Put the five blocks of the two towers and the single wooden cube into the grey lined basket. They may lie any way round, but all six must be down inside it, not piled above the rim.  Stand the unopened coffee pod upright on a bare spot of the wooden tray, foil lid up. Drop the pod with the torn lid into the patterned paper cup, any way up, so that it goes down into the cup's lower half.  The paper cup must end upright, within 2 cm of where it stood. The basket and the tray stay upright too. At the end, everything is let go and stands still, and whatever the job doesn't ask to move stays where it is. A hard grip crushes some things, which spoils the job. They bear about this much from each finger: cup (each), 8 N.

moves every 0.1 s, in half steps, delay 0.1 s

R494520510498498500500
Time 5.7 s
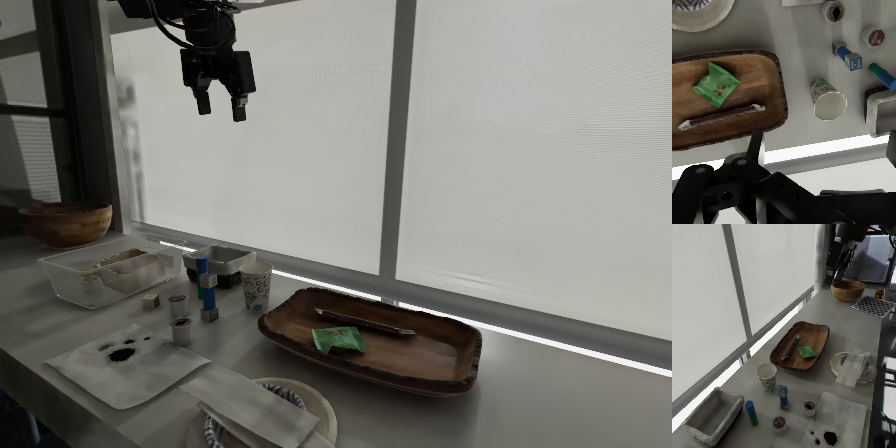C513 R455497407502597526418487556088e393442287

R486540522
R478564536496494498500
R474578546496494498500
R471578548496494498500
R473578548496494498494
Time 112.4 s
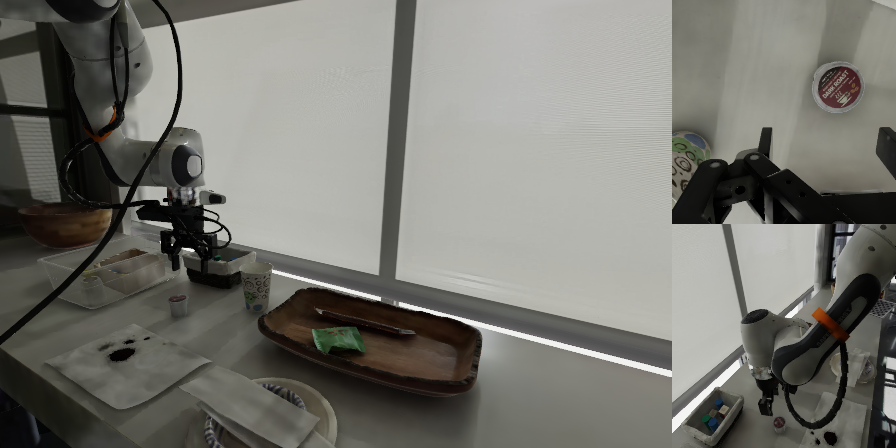C513 R411590458500600498402500521077e412458362

R468546476
R482546484
R490548488
R492540490
R494526492
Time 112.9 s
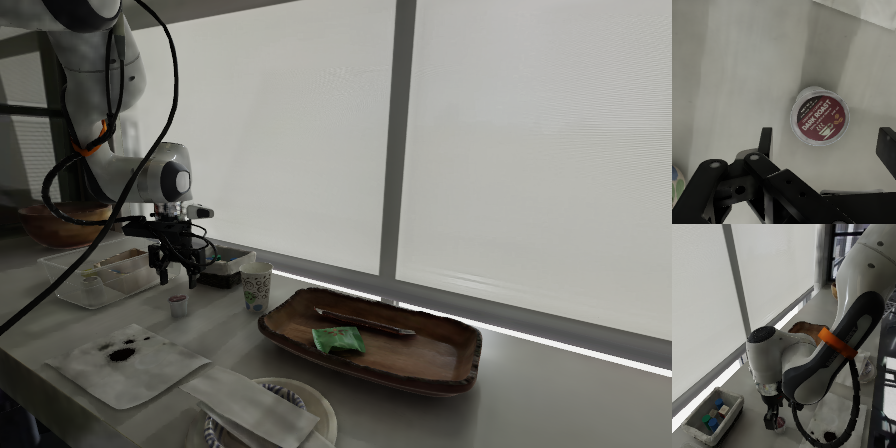C513 R407598456500600498402500521077e411459364

R496512494
R498502494
R498498494
R500498494
R500498494
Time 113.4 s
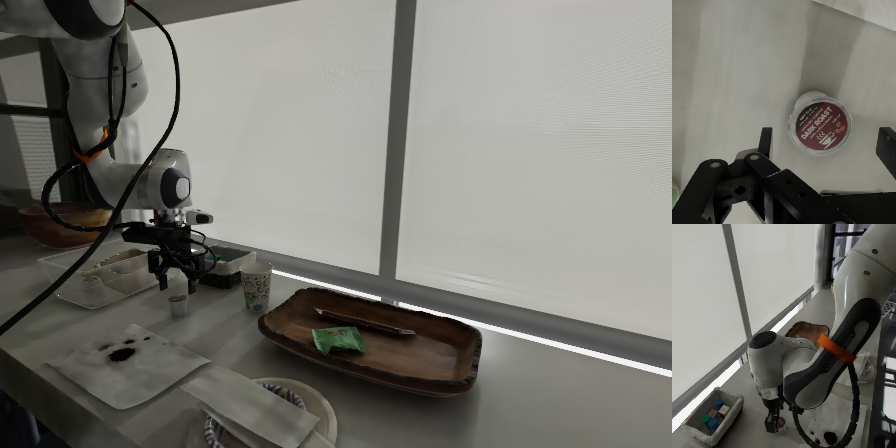C513 R407599456500600498402500521077e411461365

R498508492
R498514492
R498518492
R500520496
R500522498
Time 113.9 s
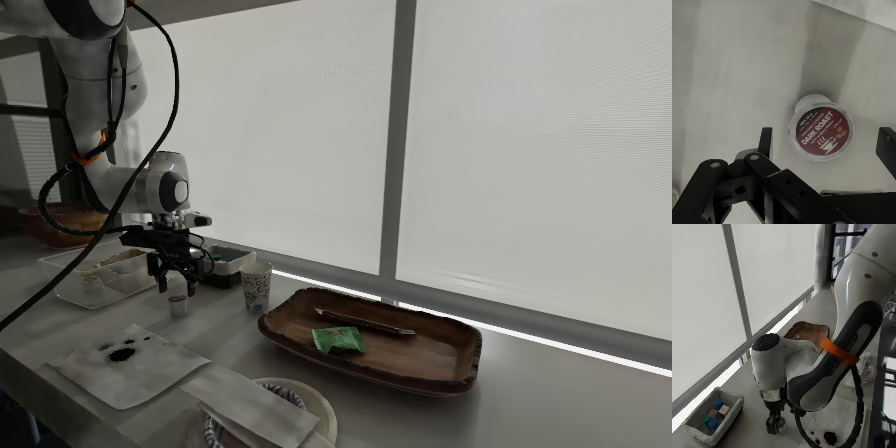C513 R407602456500600500402500522077e411461366

R500524500
R502524500
R502520502
R502514502
R504508502
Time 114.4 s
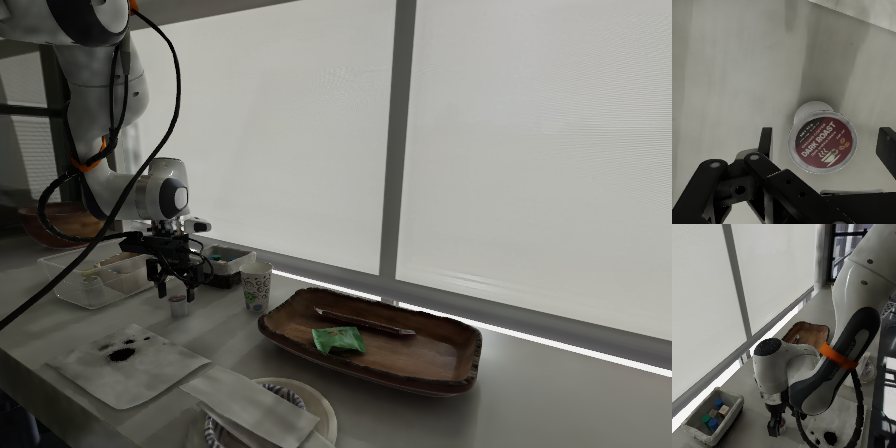C513 R406605455500600500402500522077e411462367

R504504504
R504502504
R504502504
R504502502
R502502502
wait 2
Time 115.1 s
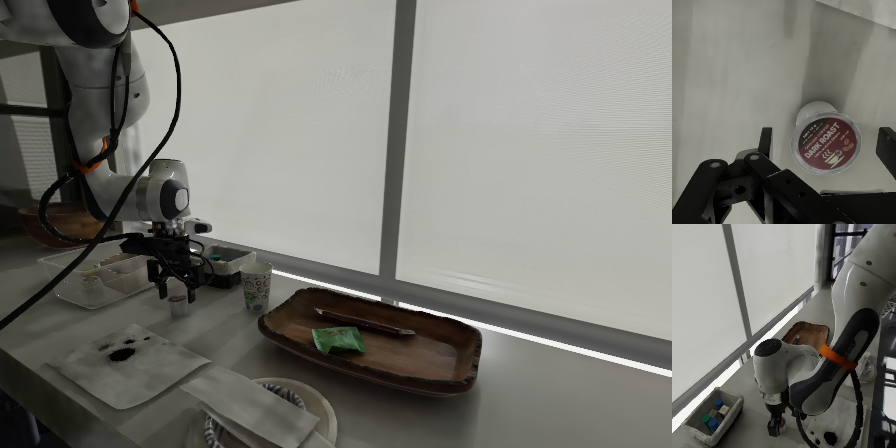C513 R407605455500600500402500522077e411462367

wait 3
R500500502500498500460
R500500502500498500460
R500500502500498500460
R500500502500498500460
R500500502500498500460
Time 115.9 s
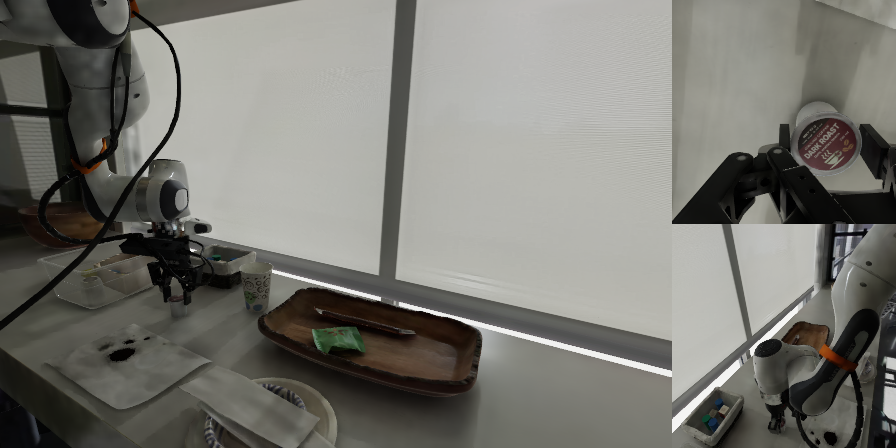C513 R407605455500600500402500521048e411462367

R500502502500498500460
R500502500500500502460
R500502500500500502460
hold
hold
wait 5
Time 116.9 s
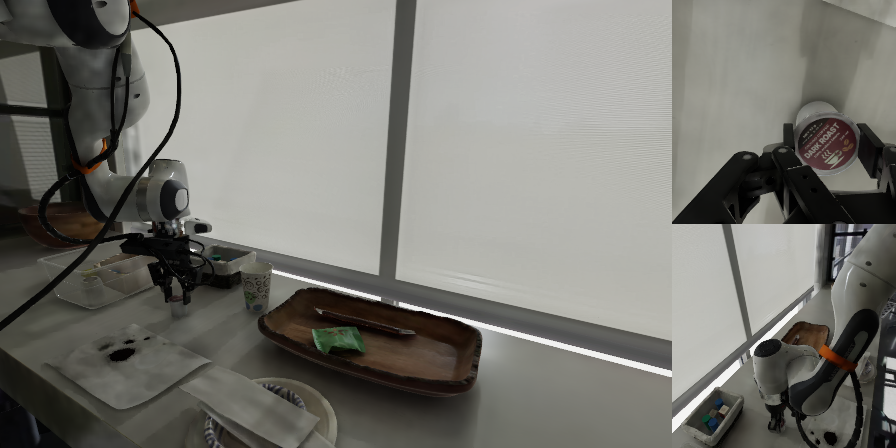C513 R407605456501600500402500521048e411463367

hold
hold
hold
hold
hold
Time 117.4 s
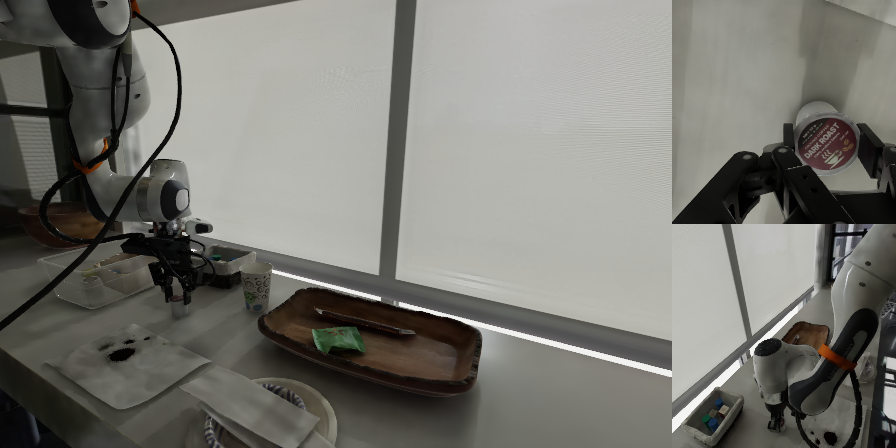C513 R407605456500600500402500521048e412462367

R498476498
R498450498
R512412494
R526374486
R552376473
R568390461
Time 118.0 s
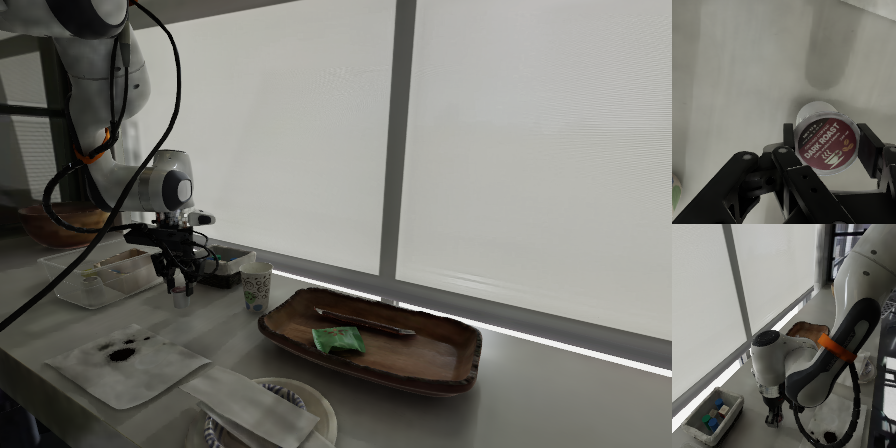C513 R410595458499600501402499521048e413459363

R579414451
R555446451
R557462449
R561468447496502498490
R575468445496504498490
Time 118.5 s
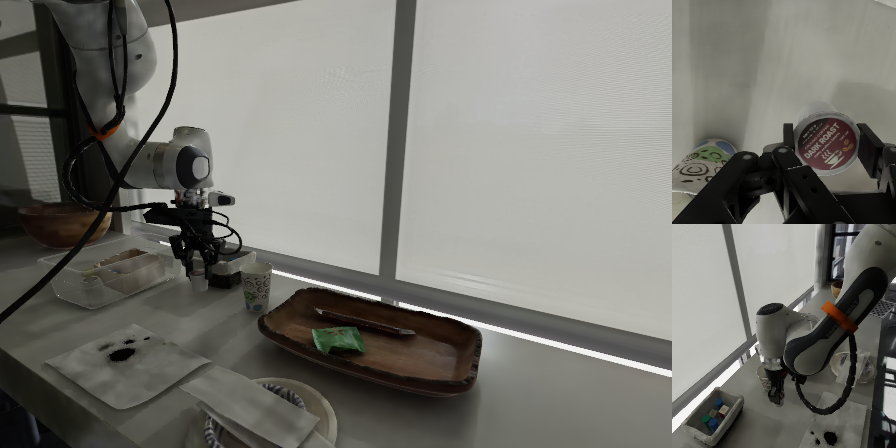C513 R424587454499600501402499521048e416454356

R559470453496504498490
R563470451496504498490
R565472449496504498490
R575474447498506498490
R557474453
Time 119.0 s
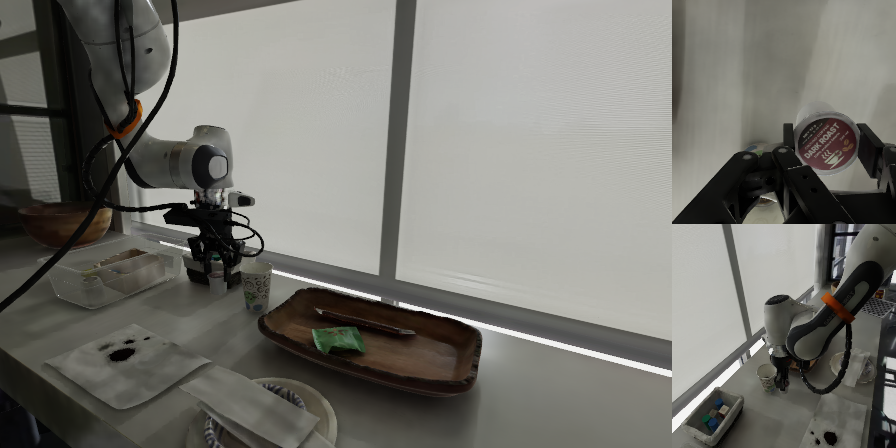C513 R440586448500600501403500525048e419453353

R561476453
R562476455498504500490
R575476453
R556476459
R558476459498504498490
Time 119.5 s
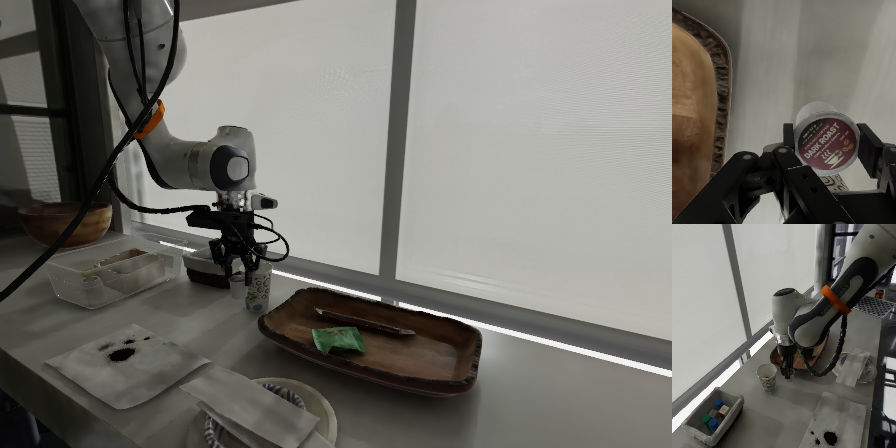C513 R452586444499600500404499527048e422452352

R562476459498506498490
R572476455
R554476463
R558476463500504500490
R562476465
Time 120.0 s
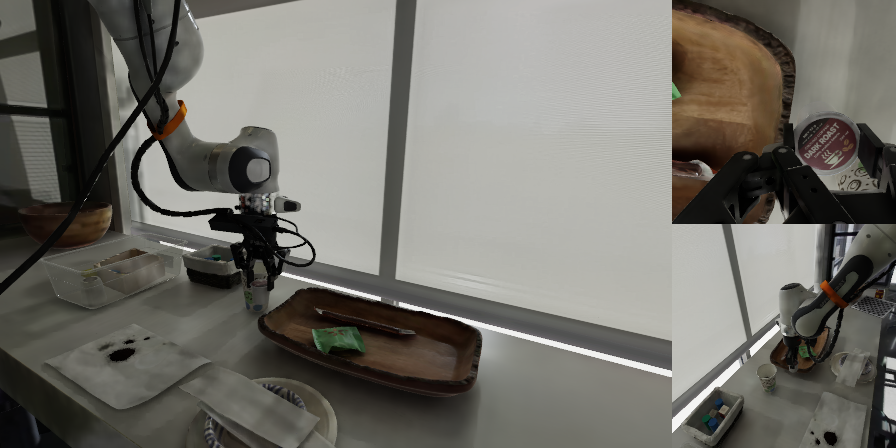C513 R465586438500600500404500529048e426452350

R574476463500506500490
R558476471
R562478473
R564480475498504500490
R576480473
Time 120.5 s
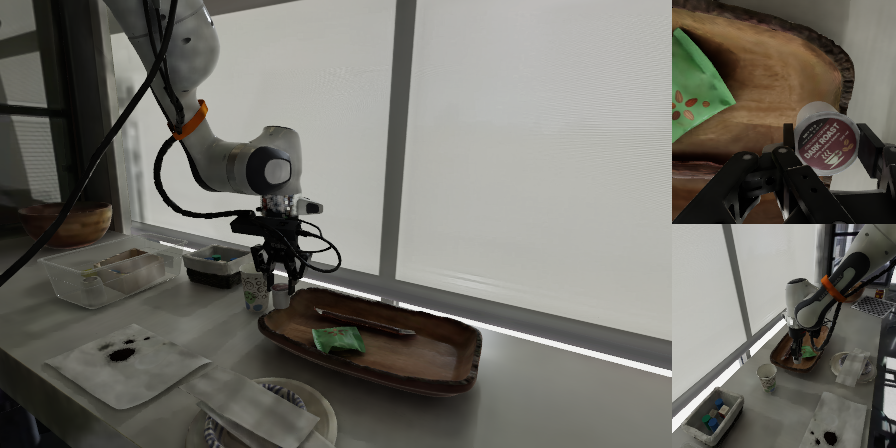C513 R480585432500600501405500532048e430452349

R558484479
R562486477498504500490
R566488477498506502490
R578488473498506502490
R562486479
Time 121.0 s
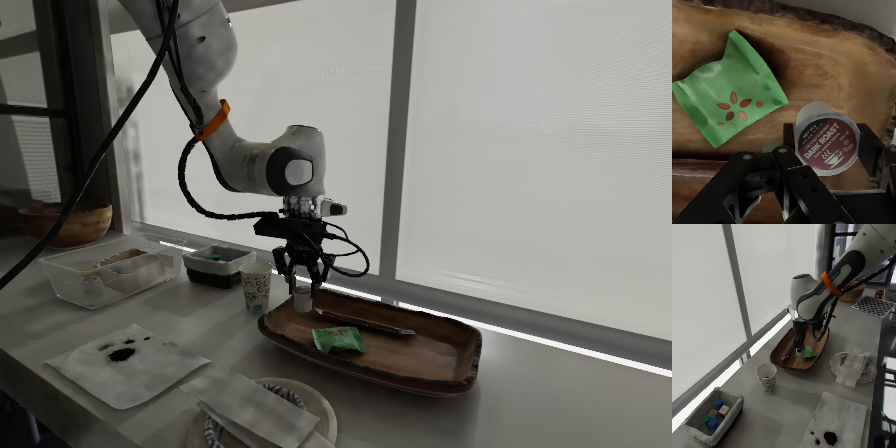C513 R492585428500600501406500535048e433454348

R564486479
R568486479496504502490
R578486477496506502490
R560488483
R564488481
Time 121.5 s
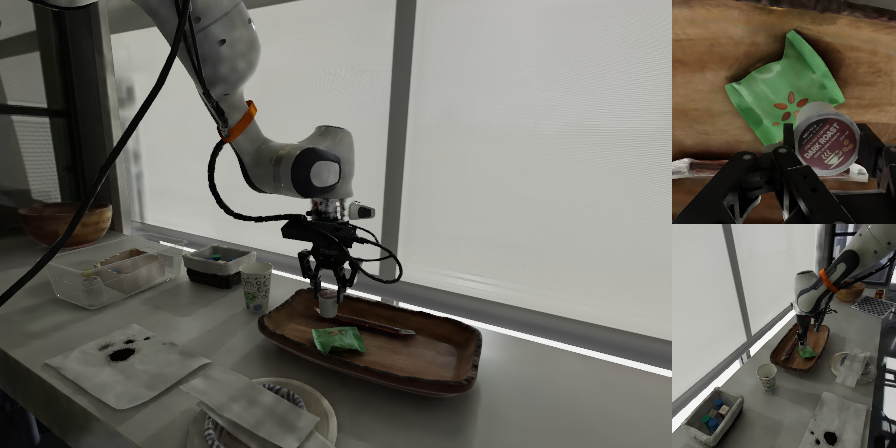C513 R506585423500600501407500537048e438456348

R568490481498504500490
R580488477
R562488481
R564492481498504502490
R568494481496504502490
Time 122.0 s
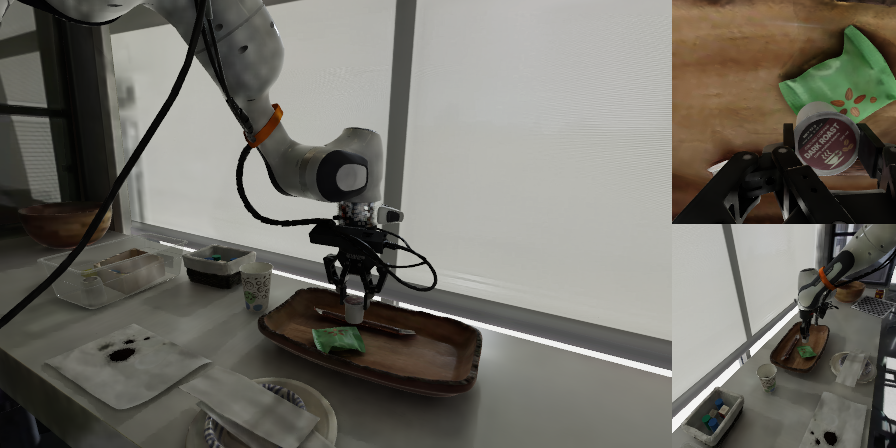C513 R519586419501600501408500539048e444459349

R580496479496504502490
R562494485
R564506485
R564516485
R566520485
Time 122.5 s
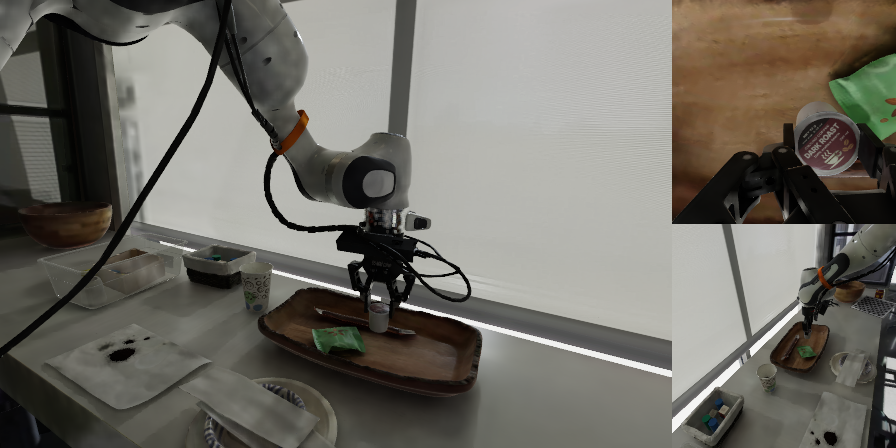C513 R531589415501600501409501541048e449464350

R554516489
R538518494
R524520500
R516518502
R514516504
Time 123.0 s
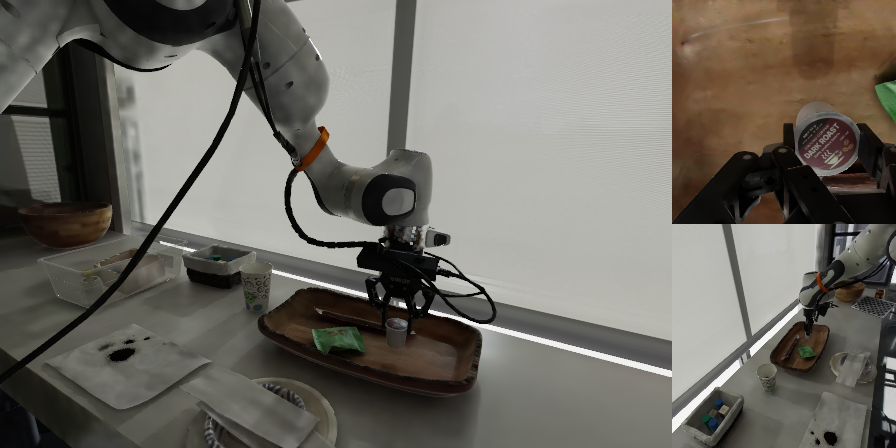C513 R538596412500600500409500541048e455470351

R514504504
R512494506
R510486506
R508482506
R506482504
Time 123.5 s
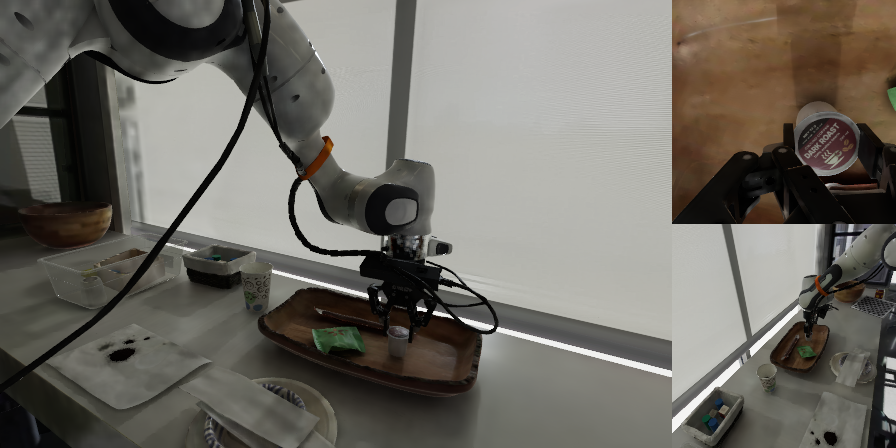C513 R540598412500600500409500541048e456473352

R504484502
R500488500
R496498498
R494506496
R494512496
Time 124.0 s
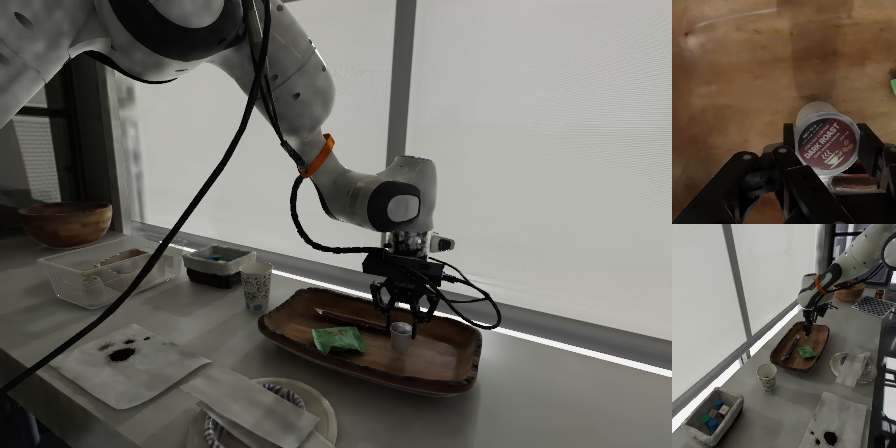C513 R541597413501600500409500541048e456473352

R494518498
R494522498
R494524498
R496518500
R498512500
R500508502500500498524
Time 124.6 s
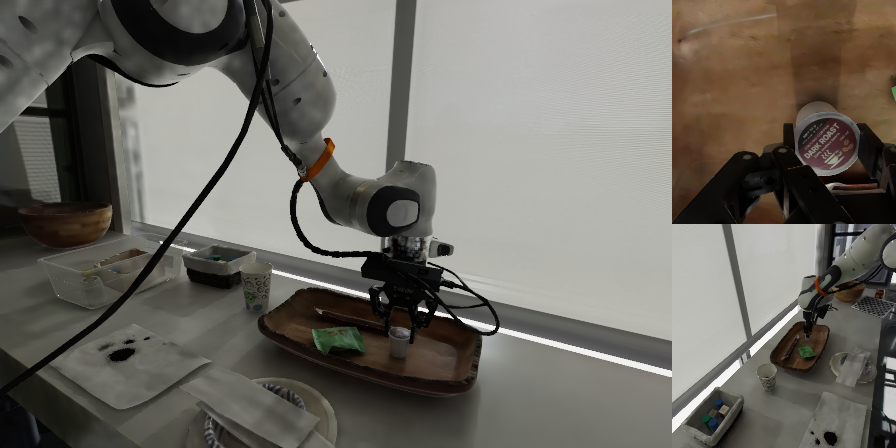C513 R540600412499600499409500541048e457474353

R500506502502500498524
R500506502502500498524
R500506502500500498516
R500506502500500498507
R500506502
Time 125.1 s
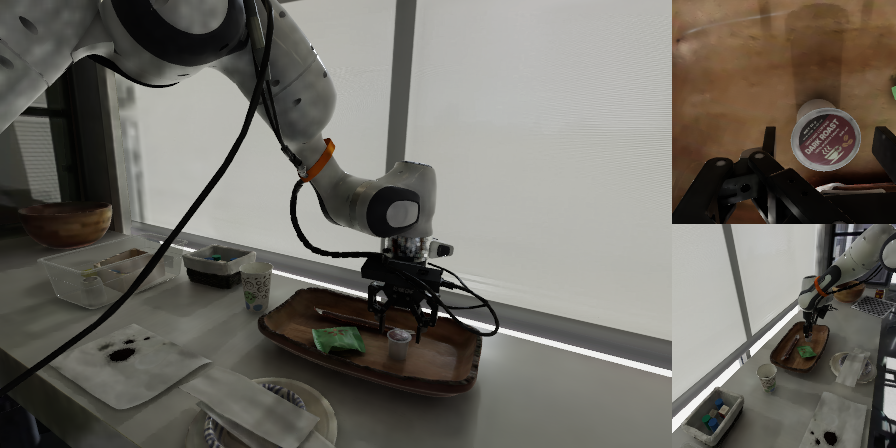C513 R540600412499600500409500541072e457474353

R500504500
hold
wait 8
R498478500
R500458500
R498422500500500500505
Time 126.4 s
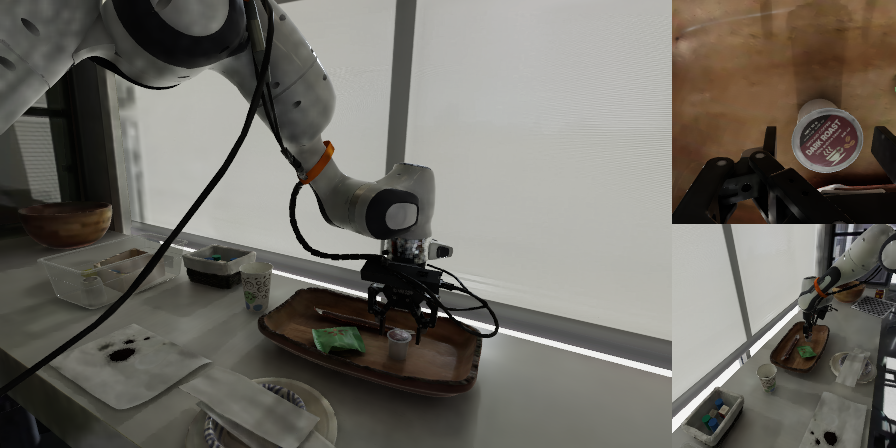C513 R540600413501600500409501541072e456473353

R496394498500500502505
R492382494498500504511
R490380492498500504508
R490402490496500504509
R490424490
